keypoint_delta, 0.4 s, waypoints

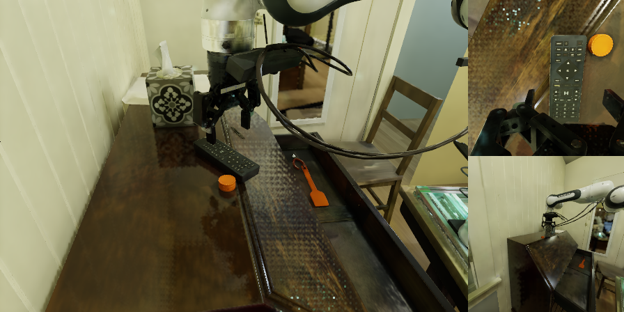R -10 285 528, 0 100 0, -74 0 -68, 88. Camera 744, 0 54 84, 100 0 0

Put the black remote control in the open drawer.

R497504500501500499501501500
